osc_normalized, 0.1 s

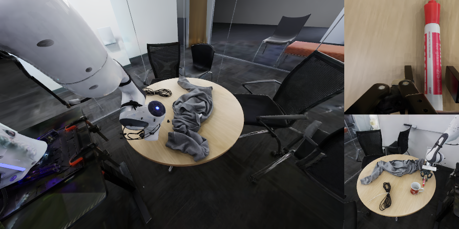R 440 -57 16, -9 48 -87, 99 15 -2, 40. Camera 341 -501 589, 39 57 -72, 76 -64 -10

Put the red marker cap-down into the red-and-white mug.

[-0.001, 0.002, 0.003, 0.000, 0.000, 0.000, 0.10]
